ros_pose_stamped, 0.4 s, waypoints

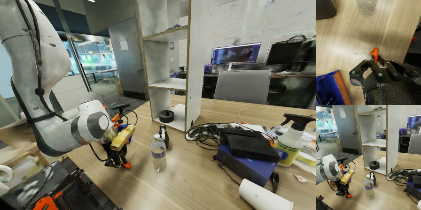R 366 84 20, 7 -23 -97, -95 -32 1, 18. Camera 204 -281 487, 74 54 -41, 56 -83 -8
pose: {position: {x: 0.3662, y: 0.0844, z: 0.0201}, orientation: {x: 0.808, y: -0.576, z: 0.097, w: 0.074}}
gripper: {position: 0.0179}

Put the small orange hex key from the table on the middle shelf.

pose: {position: {x: 0.3888, y: 0.0904, z: 0.0990}, orientation: {x: 0.807, y: -0.579, z: 0.095, w: 0.072}}
gripper: {position: 0.0001}
